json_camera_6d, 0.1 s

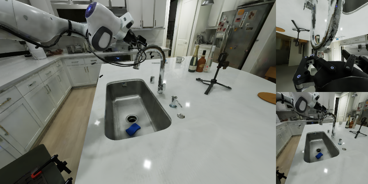R 20 -310 676, 62 6 78, -74 -30 61, 88. Camera 472, -3 -86 -51
{"arm": {"position": [0.020, -0.310, 0.676], "rotation": [-0.272, 0.951, 0.146, -0.736, -0.303, 0.605], "gripper": 0.088}}

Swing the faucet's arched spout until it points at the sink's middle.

{"arm": {"position": [-0.006, -0.299, 0.636], "rotation": [-0.310, 0.942, 0.131, -0.737, -0.325, 0.593], "gripper": 0.088}}
